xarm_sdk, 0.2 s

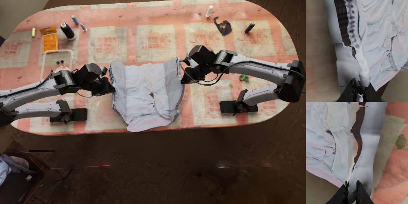R 113 -153 144, -10 55 -83, 18 -81 -56, 9. L 91 198 141, 5 -57 -82, 5 -81 58, 9. Camera -209 4 1010, 25 0 -97, -5 -100 -1
right.set_servo_cartesian([113.0, -153.2, 143.7, -145.7, -1.0, 11.9])
right.set_gripper_position(83)
left.set_servo_cartesian([90.7, 197.7, 140.6, 144.7, -0.7, 4.3])
left.set_gripper_position(79)

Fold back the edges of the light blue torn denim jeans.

right.set_servo_cartesian([116.6, -142.0, 181.7, -148.2, 0.5, 8.7])
right.set_gripper_position(0)
left.set_servo_cartesian([98.7, 192.6, 184.4, 148.0, 0.5, 6.9])
left.set_gripper_position(0)
